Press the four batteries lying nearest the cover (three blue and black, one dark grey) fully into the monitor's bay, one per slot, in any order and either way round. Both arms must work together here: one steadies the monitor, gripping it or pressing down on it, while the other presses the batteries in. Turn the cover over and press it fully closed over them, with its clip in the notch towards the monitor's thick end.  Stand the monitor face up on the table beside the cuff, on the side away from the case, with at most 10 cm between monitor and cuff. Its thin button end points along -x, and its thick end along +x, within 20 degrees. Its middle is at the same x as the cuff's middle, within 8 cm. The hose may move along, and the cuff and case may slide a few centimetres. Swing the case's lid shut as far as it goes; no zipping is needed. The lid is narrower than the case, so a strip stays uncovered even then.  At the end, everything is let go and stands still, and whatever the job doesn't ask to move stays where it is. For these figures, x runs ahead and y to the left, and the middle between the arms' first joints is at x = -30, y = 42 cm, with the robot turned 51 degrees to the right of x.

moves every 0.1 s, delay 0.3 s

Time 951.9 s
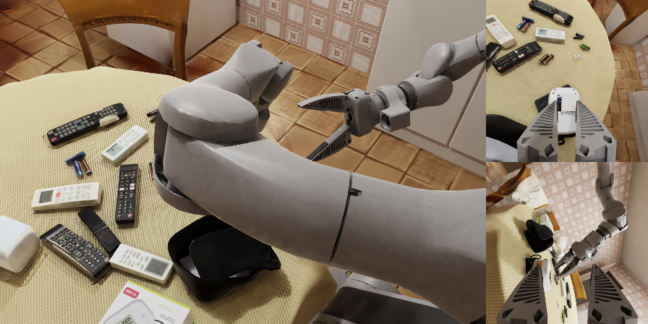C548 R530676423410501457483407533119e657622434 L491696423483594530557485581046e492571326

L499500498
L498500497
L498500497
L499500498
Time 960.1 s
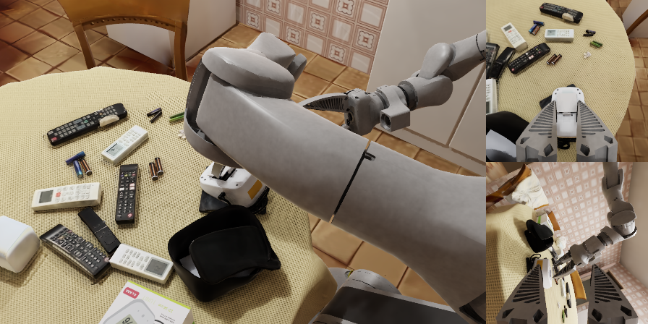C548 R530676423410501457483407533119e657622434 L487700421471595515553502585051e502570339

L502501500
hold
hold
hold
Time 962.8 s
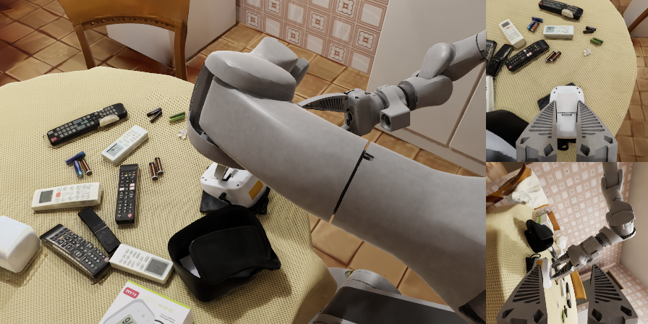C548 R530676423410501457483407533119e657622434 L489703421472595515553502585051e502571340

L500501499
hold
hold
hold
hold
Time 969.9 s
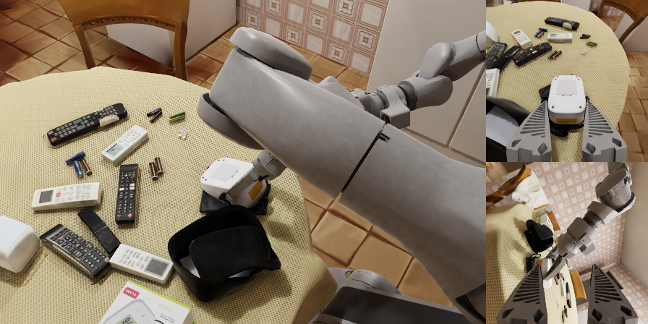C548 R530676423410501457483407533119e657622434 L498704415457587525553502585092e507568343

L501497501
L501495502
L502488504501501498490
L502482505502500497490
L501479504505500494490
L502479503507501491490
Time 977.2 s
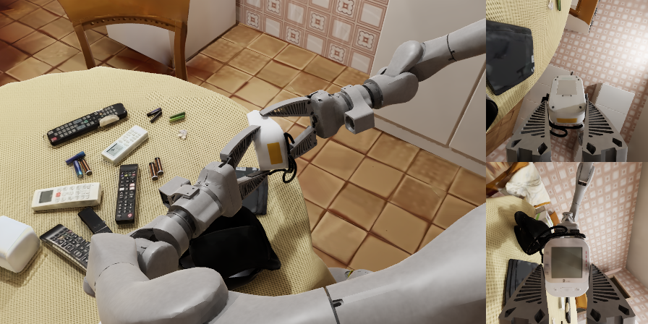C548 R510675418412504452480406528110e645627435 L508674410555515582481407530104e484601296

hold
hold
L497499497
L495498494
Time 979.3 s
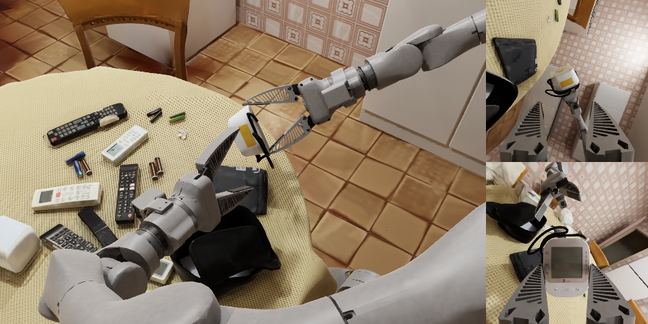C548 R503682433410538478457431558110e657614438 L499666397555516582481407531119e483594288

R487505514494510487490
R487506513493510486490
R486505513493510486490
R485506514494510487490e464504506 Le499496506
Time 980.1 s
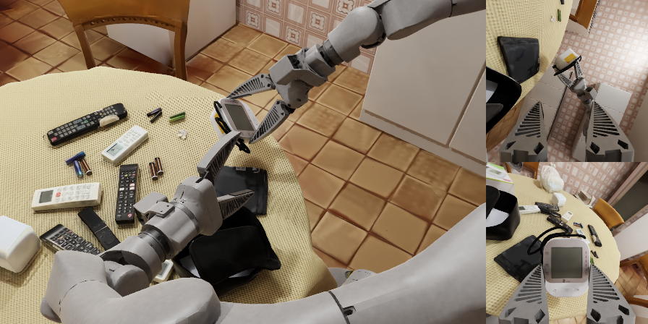C548 R495689447428570495457463582110e639612443 L499668396555516582481407531119e483594289

R484509512493510486490 L500502498
R485509510493509487490
R486507509495508490490
R490507504496506492490 Le500497506
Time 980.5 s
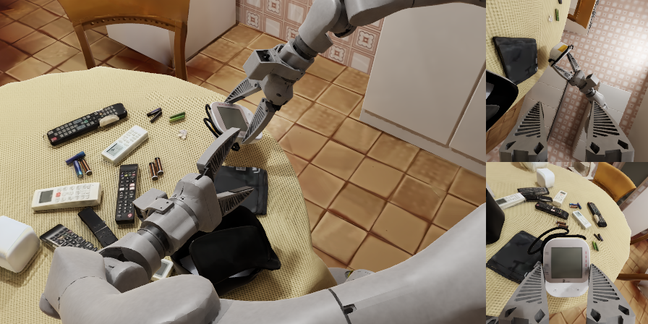C548 R493697453445583497465481592110e621612443 L499667397555516582481407531119e483593290

R493503500497503496490 Le500497507
R494501500497502496490 L499496503
R495503503497503495490
R493501504498503496490 L501502499
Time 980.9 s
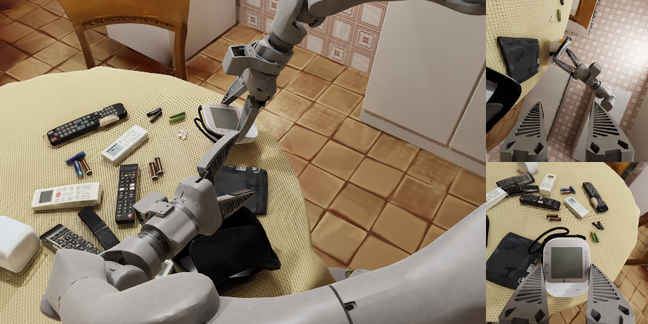C548 R489701458456590496473491596109e603611439 L499667396555516582481407531119e483592290

R494501502499502497490 L501502498
R495501502499502497490
R496500501499502498490
R496500502499502498490
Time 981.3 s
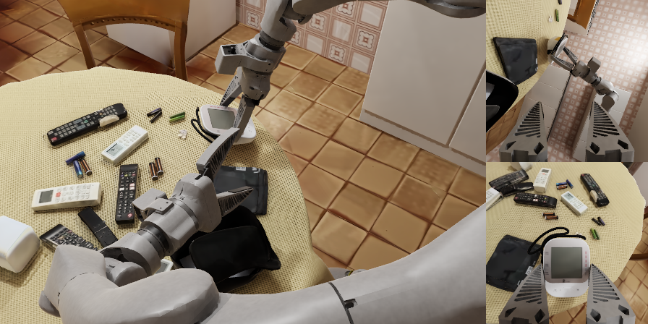C548 R488703459462592495477496597109e595610435 L499667397555516582481407531119e483592291

R497501502499502497490
R495500502499501498490 Le500497506
R495498499 Le500497506
R496497499 L499496503
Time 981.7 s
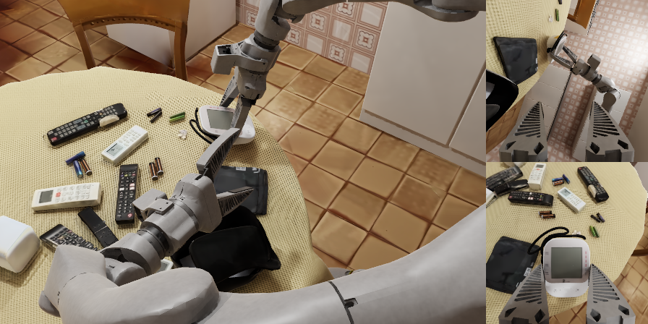C548 R488705460465594495481499598109e590609432 L499667397555516582481407531119e483591291

R497497499
R497497499 L501503498
R497497499 L501503498
R498498500
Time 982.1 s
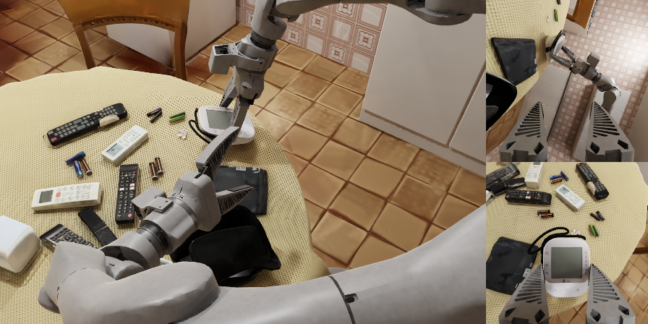C548 R487705460467594494482500598109e586609430 L499666397555516582481407531119e483590292

hold
hold
hold
hold
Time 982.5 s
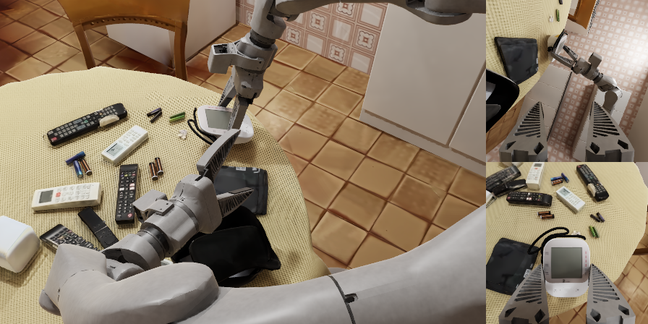C548 R487704460466594494481500598109e586609429 L499667396555516582481407531119e483591292

hold
R500502500
R500504500
R500506499
R501508498
R502509498
R502508499
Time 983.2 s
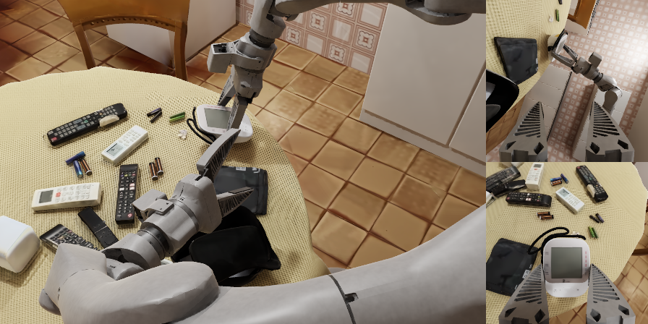C548 R486704461466594494481499598109e586609429 L499667396555516582481407531119e483591293

R502508499
R502508498
R502509497
R502507498
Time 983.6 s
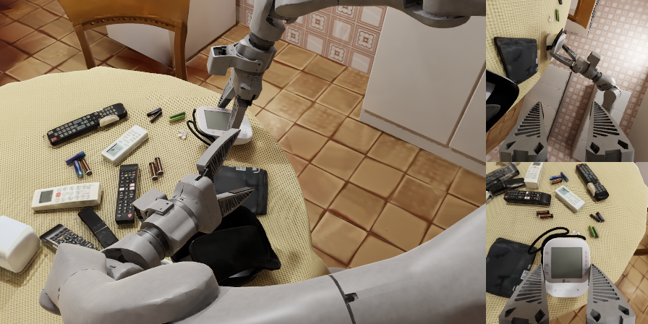C548 R486706461466594494481499598109e585610428 L499667396555516582481407531119e483591293

R502507499e496503495
R502508499e495503494
R502508497
R501506497e495502495
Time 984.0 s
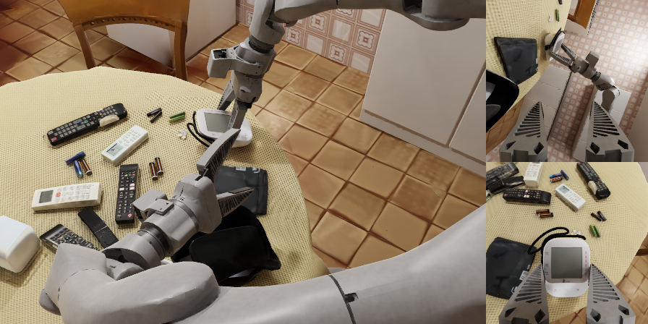C548 R486708461466594494481499598109e585611428 L499667396555516582481407531119e483591293

R501506498e495502495
R501507497e495501495
R501505497e495501495
R501504496e496500496
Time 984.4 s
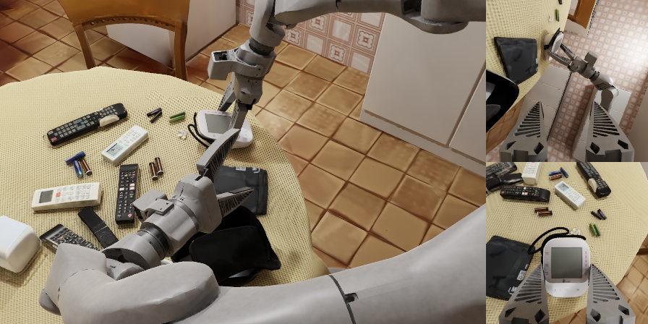C548 R486709461466594495481499598109e585612427 L499667396555516582481407531119e483591293

R502505497e496500496
R503504498e496499497
R500500500
hold
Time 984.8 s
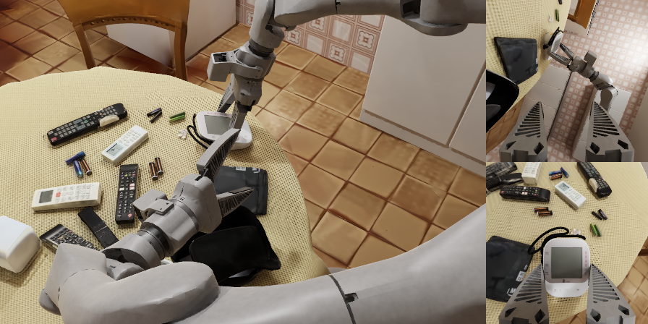C548 R486710461466594494481499598109e584612426 L499667396555516582481407531119e483591293

hold
hold
hold
R500500500500500500514
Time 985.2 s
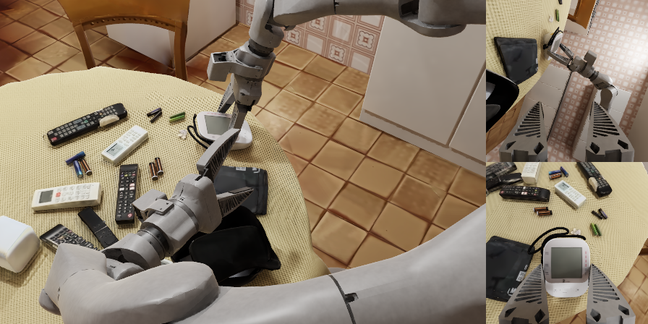C548 R486710461466594494481499598109e584612425 L499667396555516582481407531119e483591293

R500500500500500500512
R500500500500500500511
hold
hold
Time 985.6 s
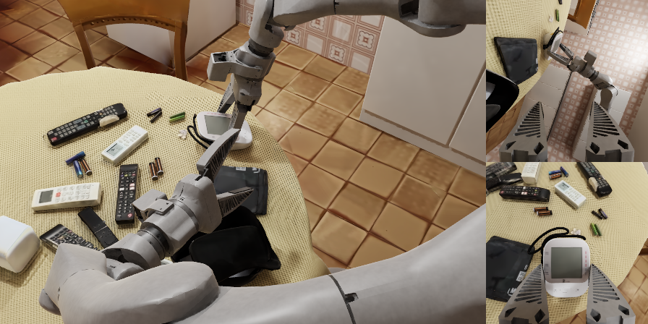C548 R486710461466594494481499598113e583612425 L499667396555516582481407531119e483591293

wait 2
R502495500
R504490500
R508481503
R509474504
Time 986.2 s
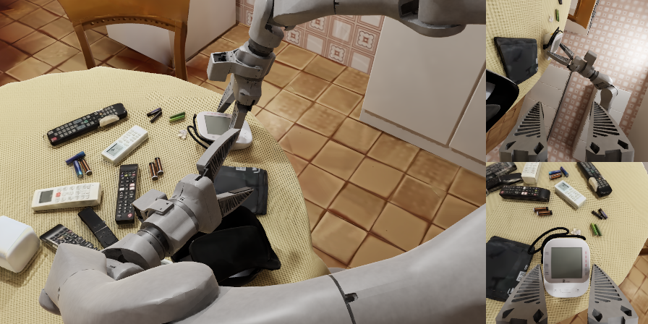C548 R486710461466594494481499598119e584612426 L499667396555516582481407531119e483591293

R511464505
R512458504
R510464505
R507472505
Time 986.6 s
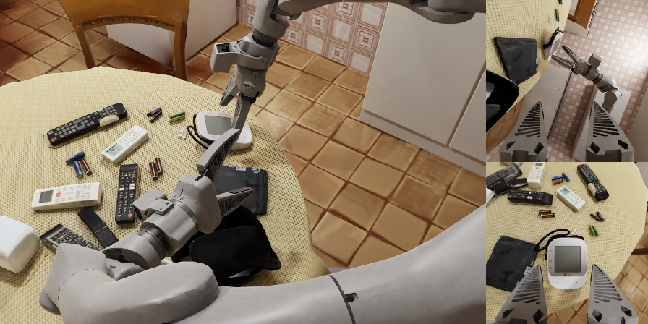C548 R489702461467594494480499598119e589609431 L499667396555516582481407531119e483591293

R504485502
R501493500
hold
hold
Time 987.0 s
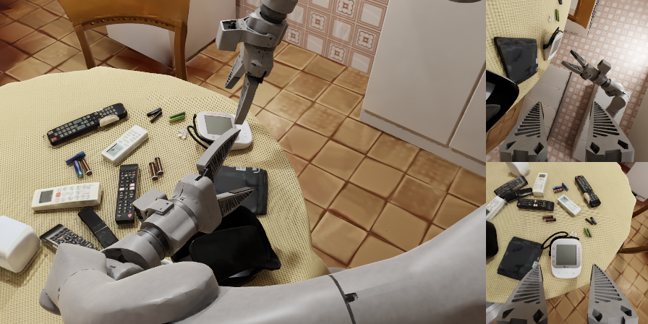C548 R492690462466594494481499598119e593603437 L499667396555516582481407531119e483591293

hold
hold
hold
hold
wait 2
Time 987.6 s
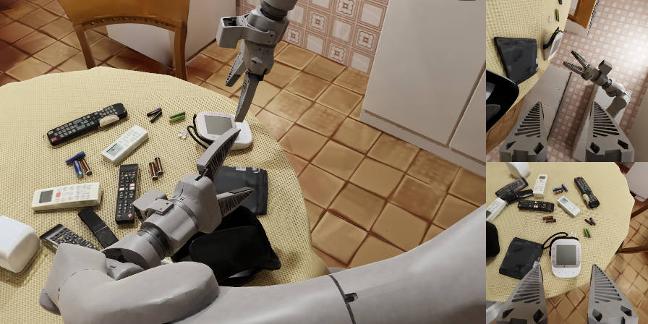C548 R492689462466594494481499598119e594602437 L499667396555516582481407531119e483591293

hold
hold
hold
hold
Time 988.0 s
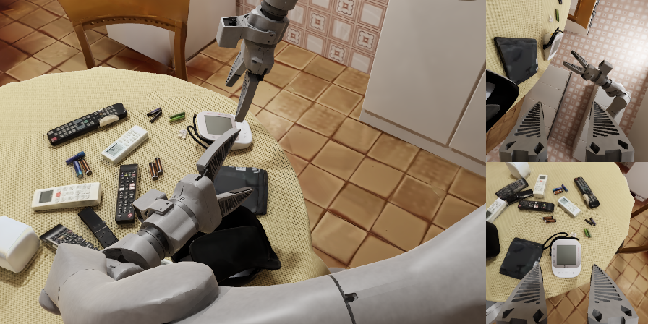C548 R492689462466594494481499598119e594602437 L499667396555516582481407531119e483591293

hold
hold
hold
hold
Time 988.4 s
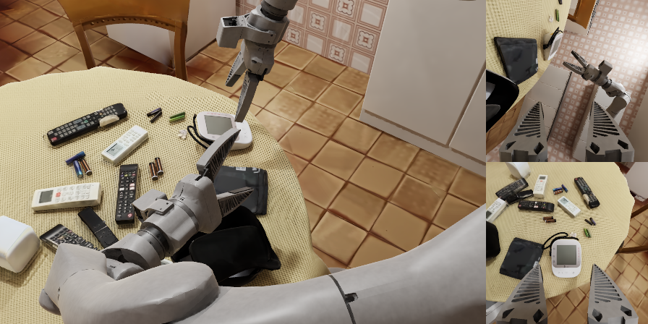C548 R492689462466594494481499598119e594602437 L499667396555516582481407531119e483591293

hold
hold
hold
hold
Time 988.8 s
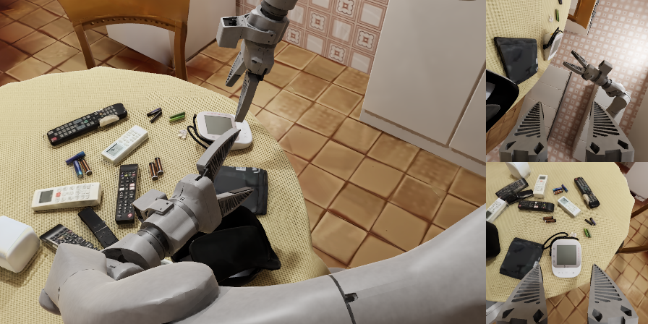C548 R492689462466594494481499598119e594602437 L499667396555516582481407531119e483591293

done
